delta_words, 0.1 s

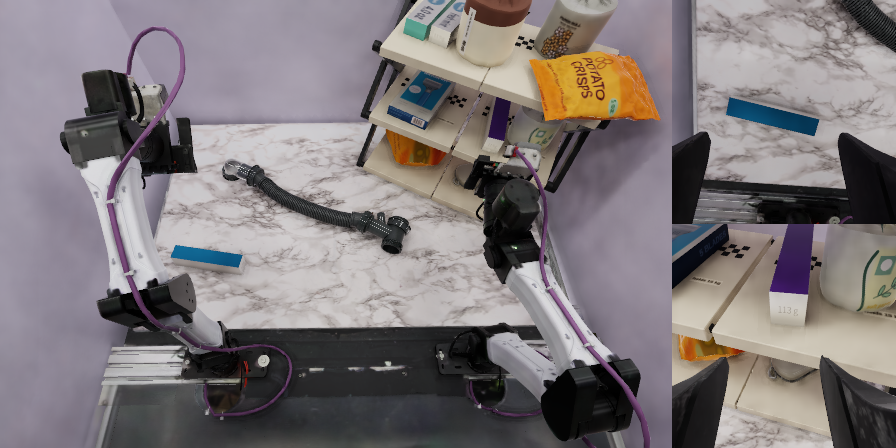R 345 645 518, 21 1 98, 98 -1 -21, 65. L -338 591 472, -5 79 61, 100 0 9, 85. Camera 940, 0 87 50, 100 0 0

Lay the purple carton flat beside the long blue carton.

R right 7 down 11 away 31 tipnear 1 cw 2 tipleft 1 close 1 L right 0 close 1
